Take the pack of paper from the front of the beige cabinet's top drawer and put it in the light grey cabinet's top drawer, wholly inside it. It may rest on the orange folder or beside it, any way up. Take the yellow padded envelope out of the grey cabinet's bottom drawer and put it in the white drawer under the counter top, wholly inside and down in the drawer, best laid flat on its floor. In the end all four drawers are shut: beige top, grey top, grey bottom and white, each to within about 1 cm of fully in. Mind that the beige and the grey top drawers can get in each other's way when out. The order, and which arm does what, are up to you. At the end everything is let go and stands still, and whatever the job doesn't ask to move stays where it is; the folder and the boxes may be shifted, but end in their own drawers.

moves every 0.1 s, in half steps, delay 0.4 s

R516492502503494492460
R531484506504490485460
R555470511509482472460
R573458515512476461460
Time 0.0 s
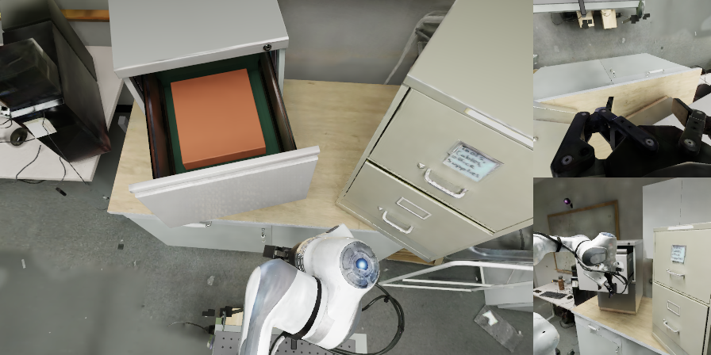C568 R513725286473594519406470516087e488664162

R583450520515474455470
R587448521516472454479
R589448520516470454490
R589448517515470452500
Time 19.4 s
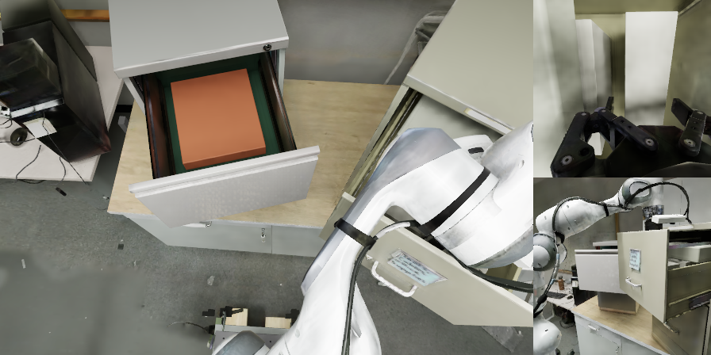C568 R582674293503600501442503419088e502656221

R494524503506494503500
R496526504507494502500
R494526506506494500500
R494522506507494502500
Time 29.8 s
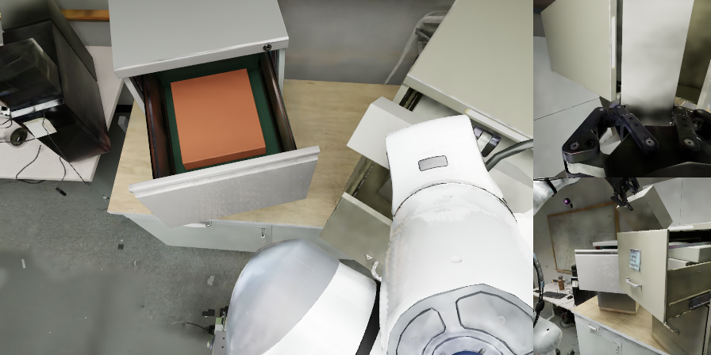C568 R559611299538571559460570441056e494654191

R453508529
R446508533496498499490
R441508534497496497490
R454506525
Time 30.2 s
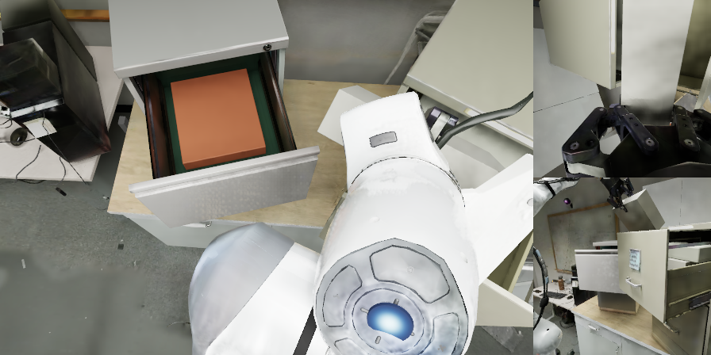C568 R549611304537571560461570440056e493653193

R447506529497496497490
R441506532497494497490
R456506526
R449506530497496497490
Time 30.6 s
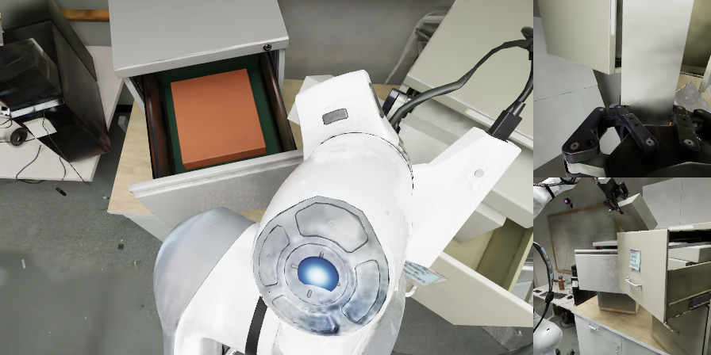C568 R539611310535572561463570439056e492653194

R444504534499494499490
R457502528
R451502530500494497490
R444502534500492497490
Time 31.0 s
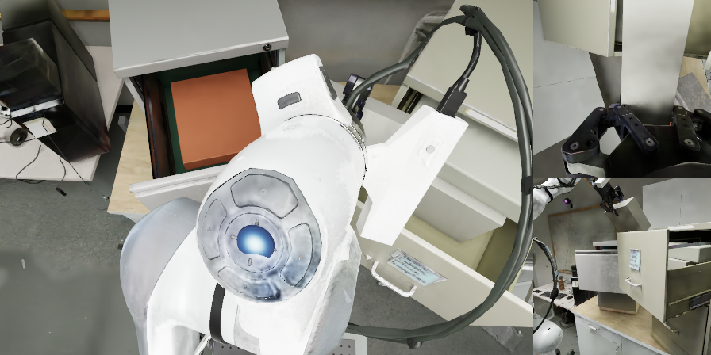C568 R529612316532572562466570437056e491653196

R457500528499494499490
R449506530497490497490
R443510530496484499490
R454508525497486500490
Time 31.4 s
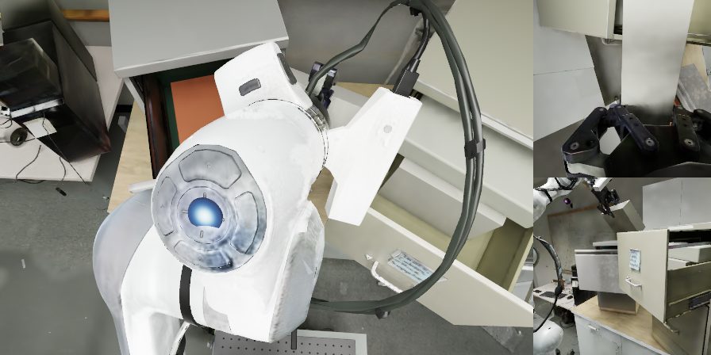C568 R520613321529572563469569435056e490653198

R449516522494478500490
R446522519494472500490
R446530513492466500490
R446536508492464500490
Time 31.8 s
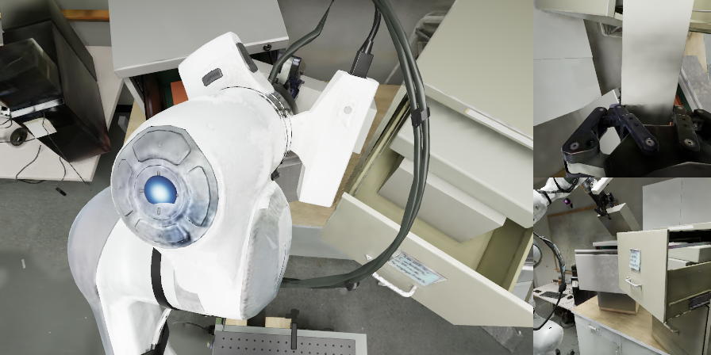C568 R510614325525572564473569433056e489653199

R450542503492462500490
R453544501492462500490
R455546496490460501490
R455546491490460501490
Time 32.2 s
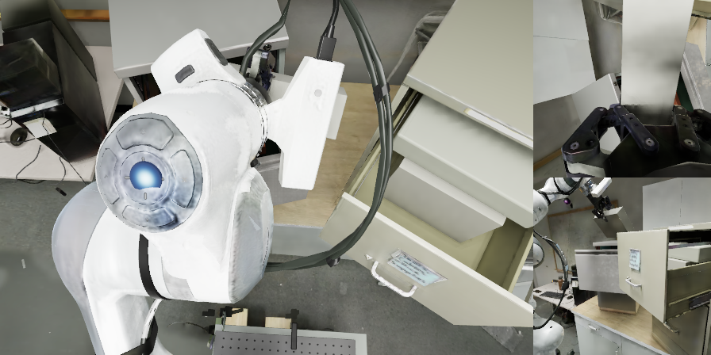C568 R500617328516574565482567428056e489653200

R469536488493470501490
R473532487493474501490
R476528487494474503490
R475528485494476503490
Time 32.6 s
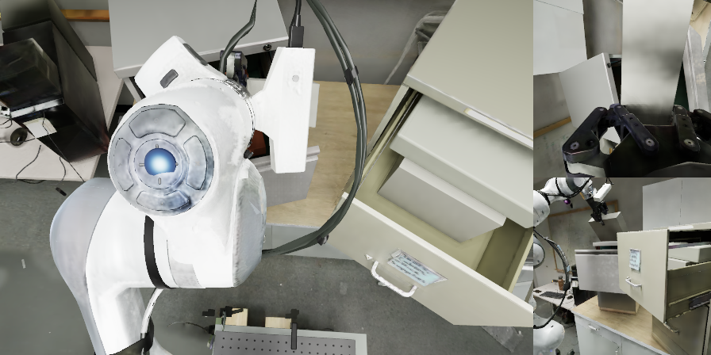C568 R491622331505577564496564423056e490653200

R479524487496478504490
R482522484496482504490
R485520484496482504490
R486518486496484504490
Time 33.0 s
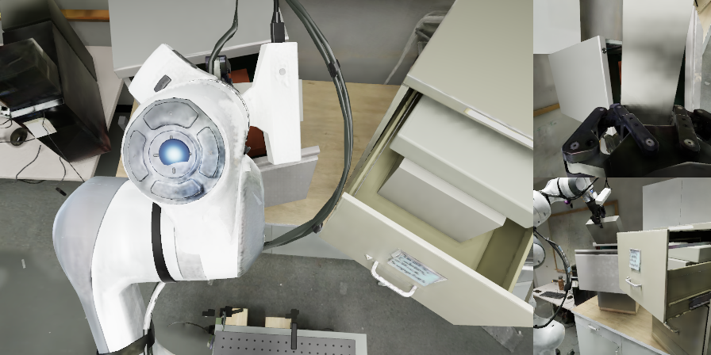C568 R486626332498579562506562421056e490653200

R485518484496484504490
R485518484496484504490
R488518484496486504490
R492514483496488504490
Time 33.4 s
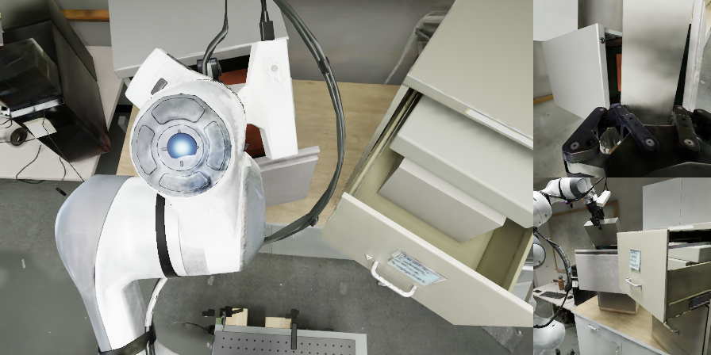C568 R483629332494580560512560421056e491653200

R496512484497492506490
R499508484497492506490
R500508483497494506490
R500508483499494504490
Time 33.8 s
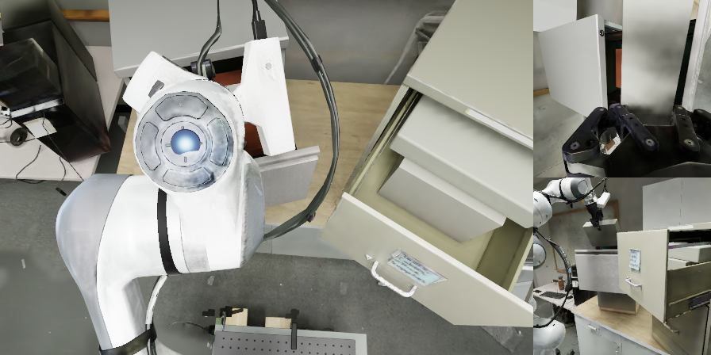C568 R481630332491580559516559421056e491653200

R500508483499494504490
R499506484499494504490
R500504486
R500502492
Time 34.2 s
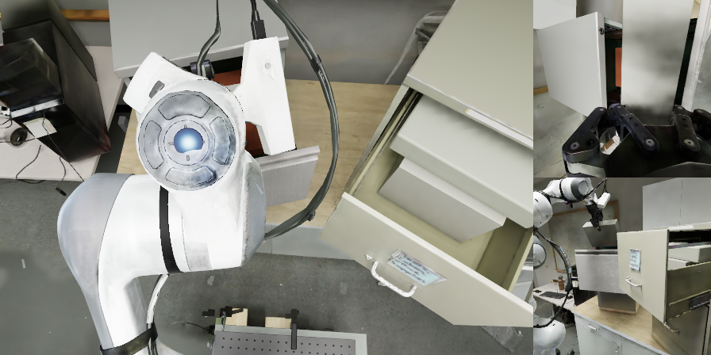C568 R481630332490581558516559421056e491653200

R499502496
hold
hold
hold
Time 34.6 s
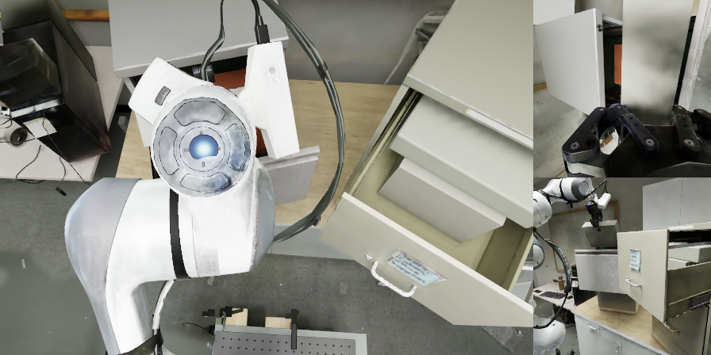C568 R481631330487581558517559421056e492653199

hold
hold
hold
R498524513490502498490
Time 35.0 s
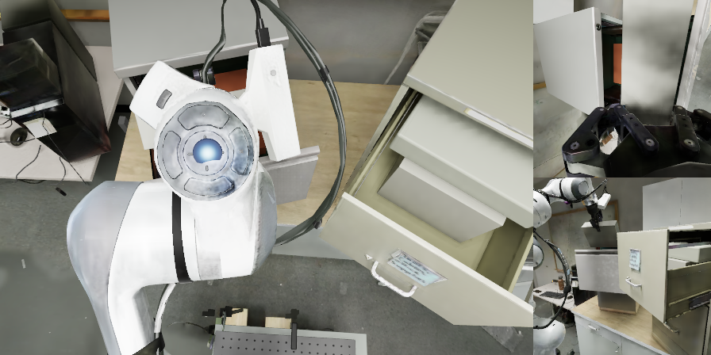C568 R481631330487581558518559421056e492653198

R495548521482502495490
R494574531472502494490
R494588537466502491490
R498566532473502492490
R499562534472502491490
R502560531469504491490
R505540520476504493490
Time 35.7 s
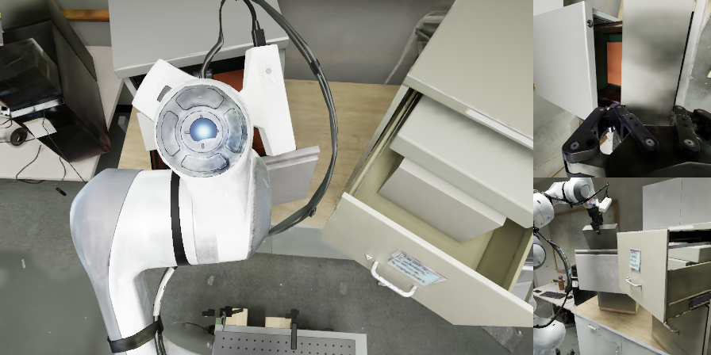C568 R480639332488585551519553417056e491653201

R505546523472502491490
R505552526469502491490
R505564526463502491490
R505574528461502491490
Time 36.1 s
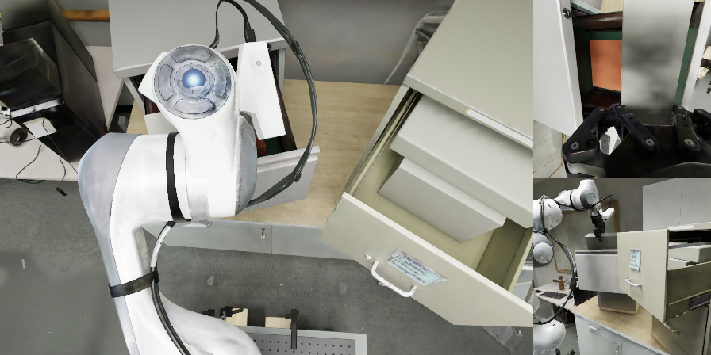C568 R478651337490592539520540411056e489653210

R508582520459502489490
R513582507459502489490
R516558496469502491490
R520546486475504494490
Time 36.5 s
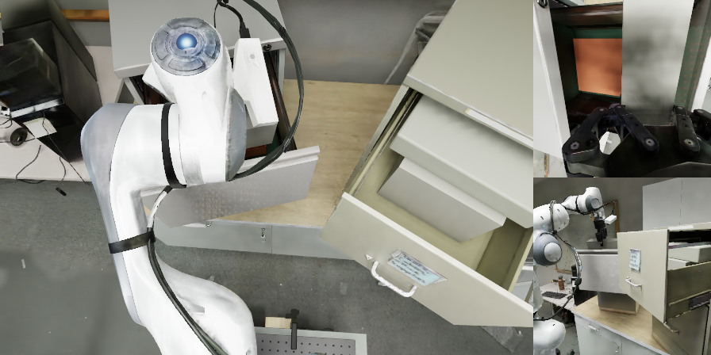C568 R477661341494596526521527406056e486655220

R523536478479504495490
R526530469480504494490
R526526466482504495490
R525526465483504494490
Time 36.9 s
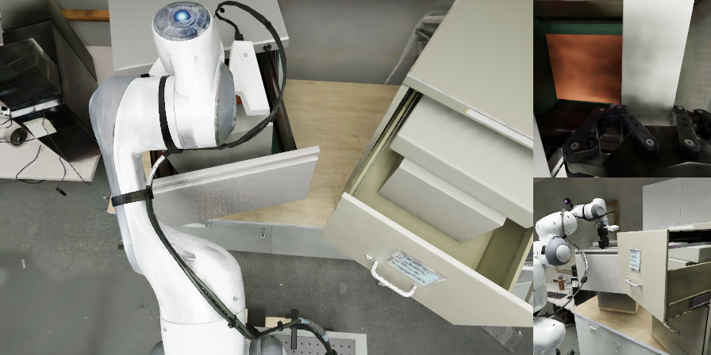C568 R475674346497599510523511403056e483658232

R525526465485504496490
R526526464485504496490
R525524465487504496490
R526522466487502496490
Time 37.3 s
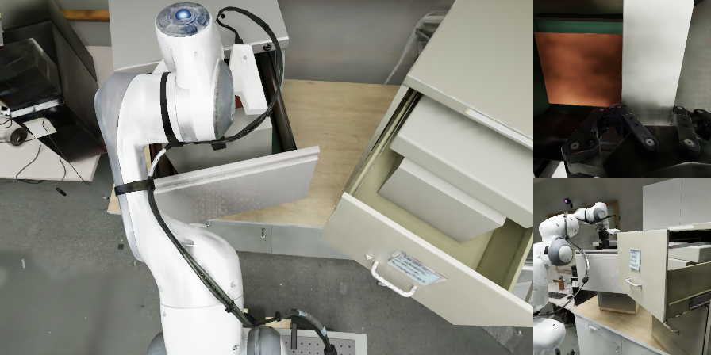C568 R475679346498600506523506403056e482659235

R525522468487502496490
R526520469490502496490
R525514471490504496490
R525508471493504496490
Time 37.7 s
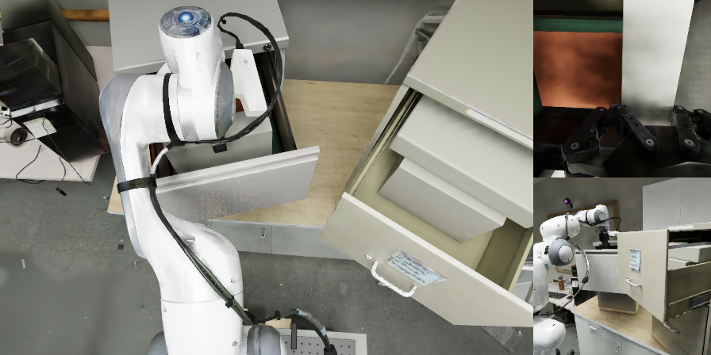C568 R475683346499600503522503403056e482659235

R525502471493504496490
R525500471493504496490
R525498471493502496490
R525498471493502496490
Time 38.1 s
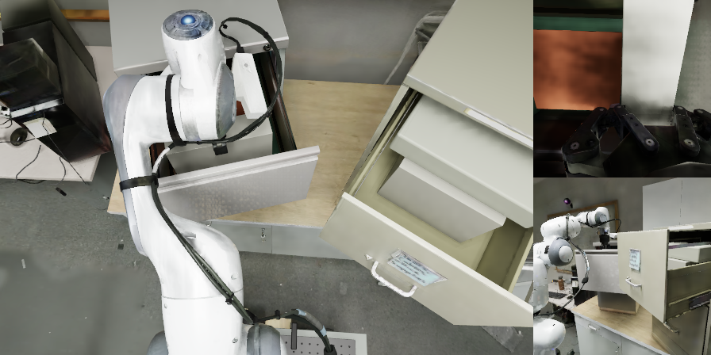C568 R475686346499600501523501403056e482659235

R523498469493502496490
R519498471493502496490
R510498476
R503500486
R497500494
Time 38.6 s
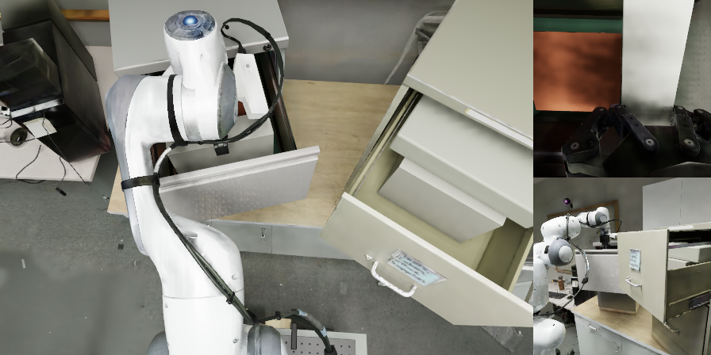C568 R476686345499600500522500402056e483659235

hold
hold
hold
R503500503
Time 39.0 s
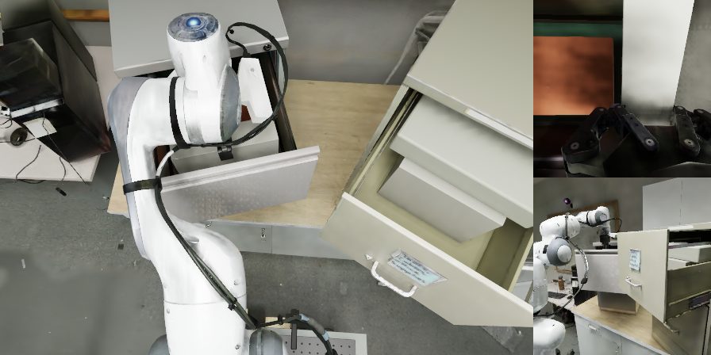C568 R478685342501600498521498402056e483659234

R503500503
hold
hold
hold
R499518504
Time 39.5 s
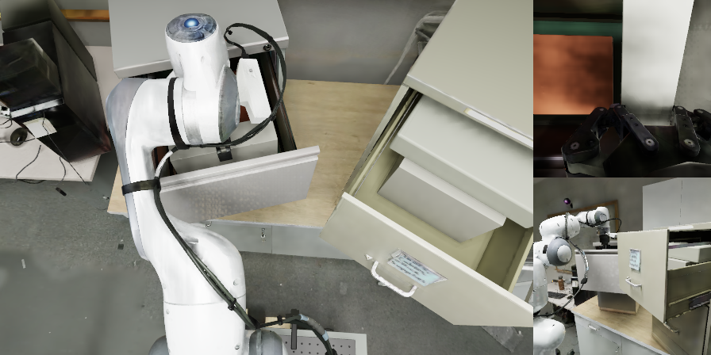C568 R478686341501600497521497402056e483659233

R499536504503500500490
R499554504
R499562504
R499560499
R497552494
R496542493507502502490
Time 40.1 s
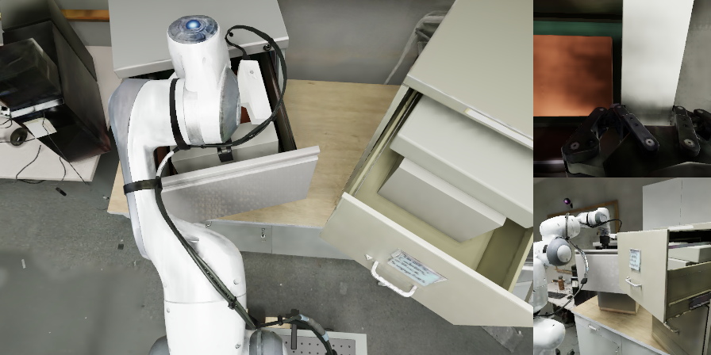C568 R478688342501600497521496402056e483658233

R496532493507502502490
R497524491507502502490
R497520491507502502490
R497512494506502500490
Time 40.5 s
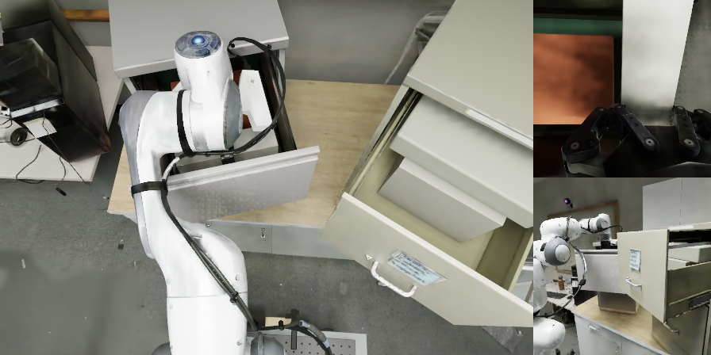C568 R478697343501600496522496402056e484657230

R497512497
R496512499
R496518499
R497518500
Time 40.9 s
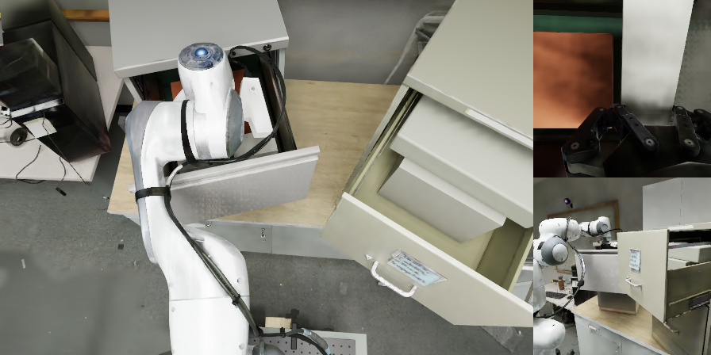C568 R478702342501600497522497403056e484656227

R497518500
R496518501
R496518501
R496518501
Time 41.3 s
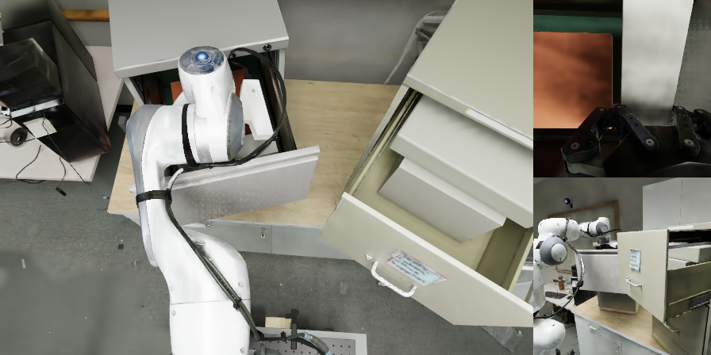C568 R479702342501600498522498403056e485656226

R496518501
R496518501
R496518504
R496518504
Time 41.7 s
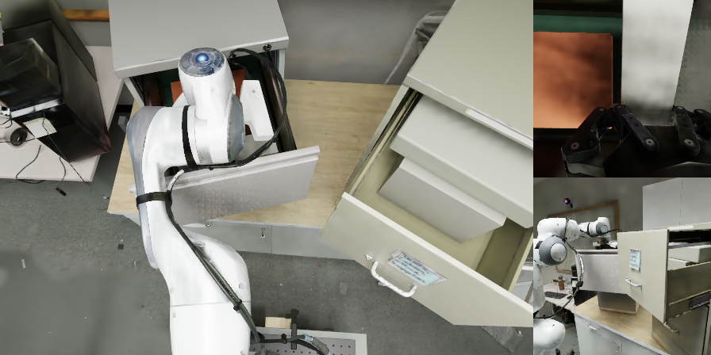C568 R479702342501600499522499403056e485656225

R496518504
R494518506
R494516506
R494516506
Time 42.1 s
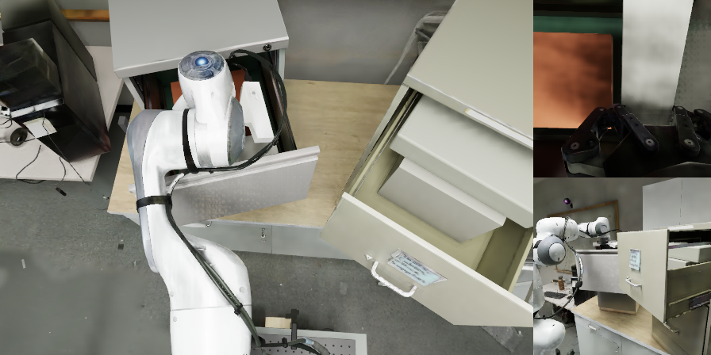C568 R479702341501600500522500402056e485655224

R494516506
R494516506497502503519
R494516506497500503519
R496516504497500503519
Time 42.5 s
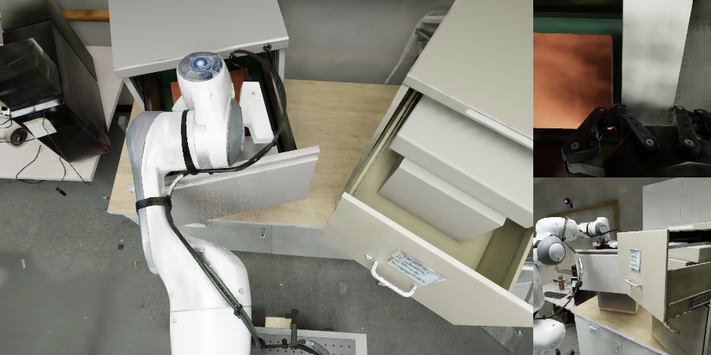C568 R479702341501600501522500402056e485655223

R496516501497500503512
R500506503
R501498504
R501494504
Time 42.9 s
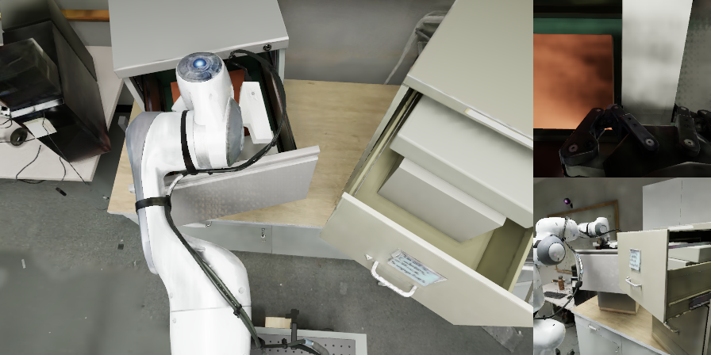C568 R478703342501600501521500402067e485655223

R500494503
R500494503
R501494501
R501494501
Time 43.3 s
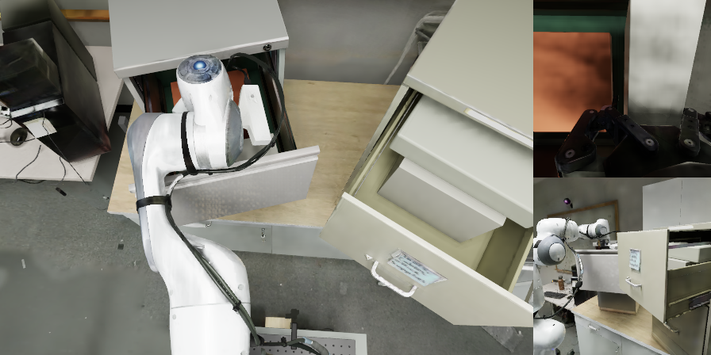C568 R478705341501600500520499402075e485655224

R501494501
R501464501
R501436501
R501400501
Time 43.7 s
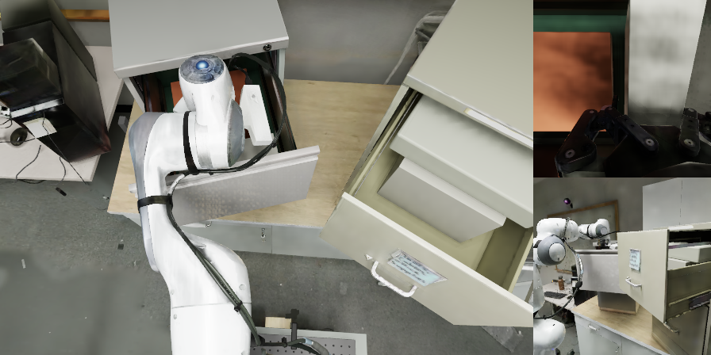C568 R478705342500600500520500402075e485655224

R500378497499498499500
R500366503503498500500
R500364508507500502500
R503368509514500503500
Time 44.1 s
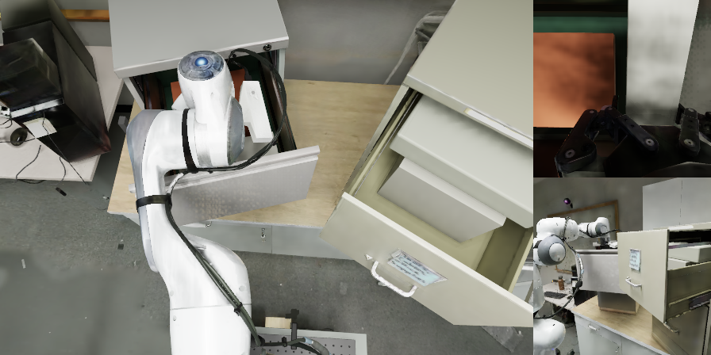C568 R478701343500600502521502402075e485656225

R508372509520500506500
R523388489527500508500
R536400468530502508500
R546414450534502509500
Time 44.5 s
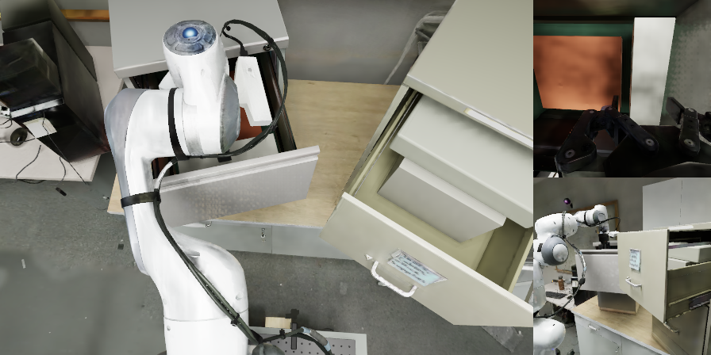C568 R477681344499600508522508403075e484657228

R551422434538500511500
R546440424535500510500
R542456420531498509500
R525486434518498507500
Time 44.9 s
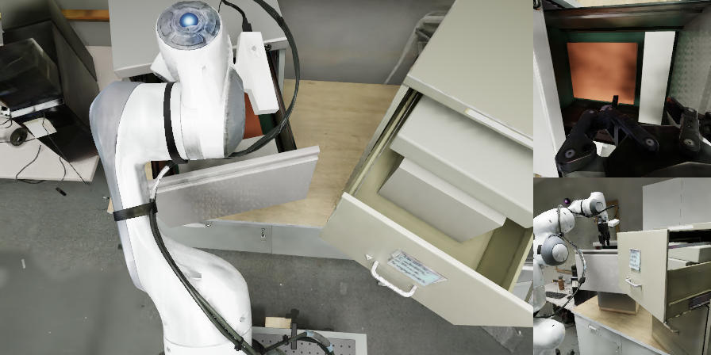C568 R479662346496597525521525405075e485656226

R512510452507498504500
R502526470
R497528483
R496526487
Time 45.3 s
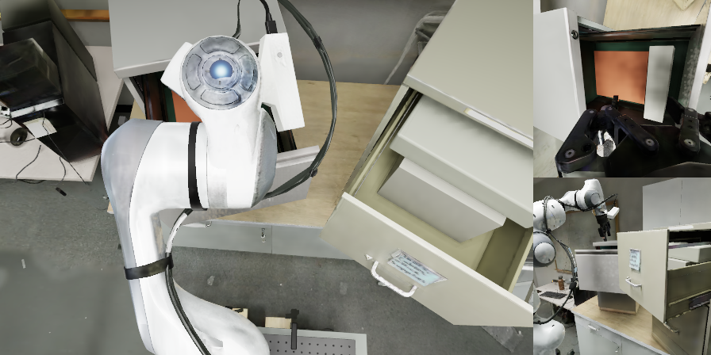C568 R486648340492589544519545413075e489653211

R497520486
R496514484
R499506484
R500502489
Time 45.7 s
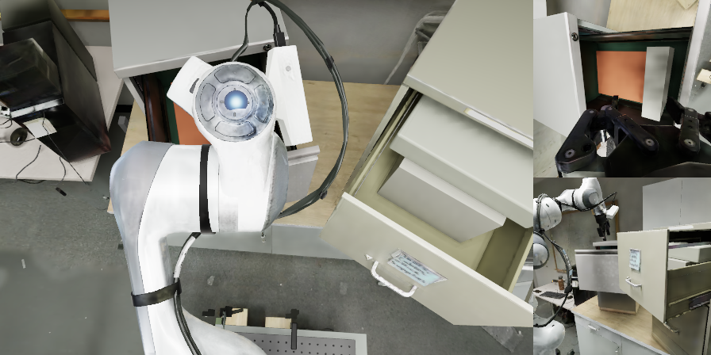C568 R488648337490588546518547414075e491653204

R503500494
hold
R504500504
R503500506
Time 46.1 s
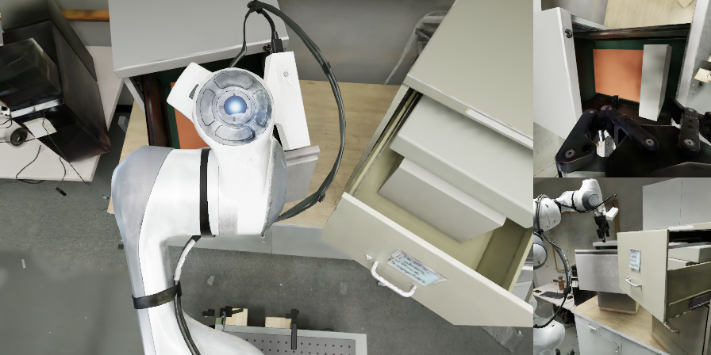C568 R487650335490589545519546413075e491653202

R500498506
R500498506
R500498506
R500498506
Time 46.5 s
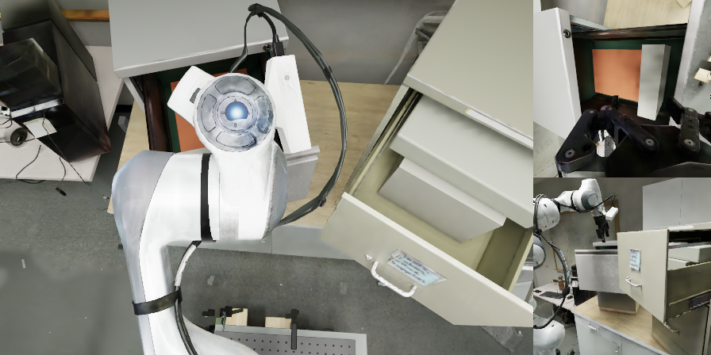C568 R487651334490589545519546413075e491653201

R501498504
R501498504
R501496504
R501496501
R501496501
R501496501
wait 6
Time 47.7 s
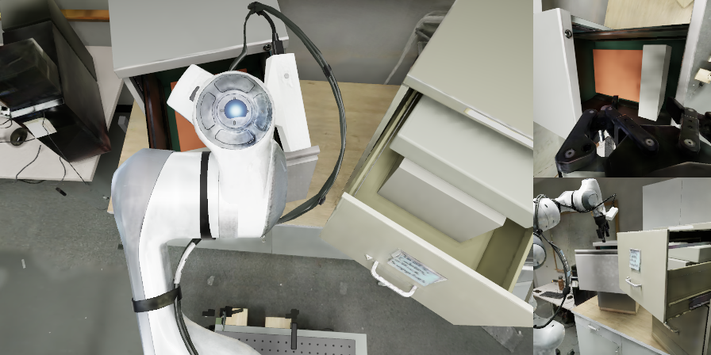C568 R487650335490588546519547414075e491653201

R523496478503506500460
R544492460508512500460
R565488443511518500460
R575490428514522500460
R573494421517524500460
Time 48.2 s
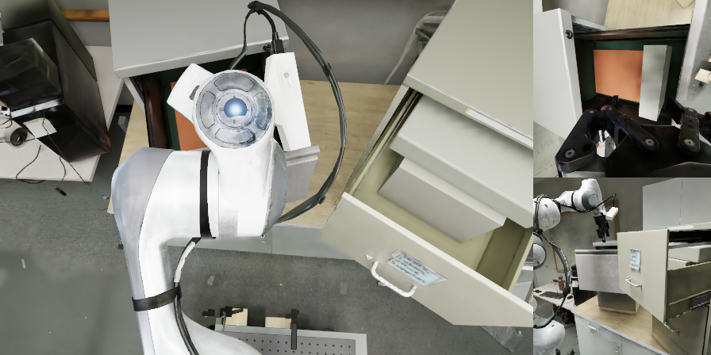C568 R487650335490588546518547414073e491653201

R552504436513520502460
R549508436513520502467
R553510437514522500477
R563510433516524502486
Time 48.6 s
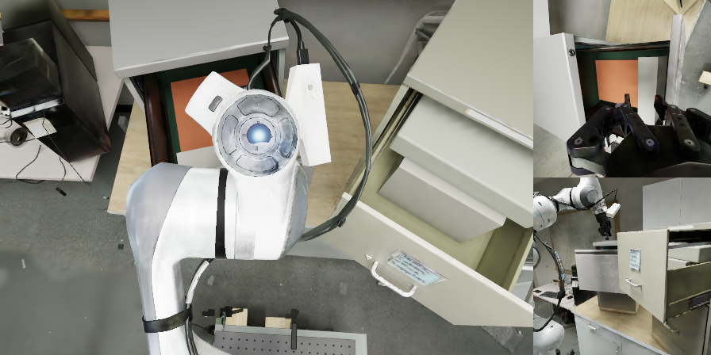C568 R497646330494586550512551415038e492653195

R549512444513520502500
R542516431514524500500
R538520424516528499500
R537522417516532499500
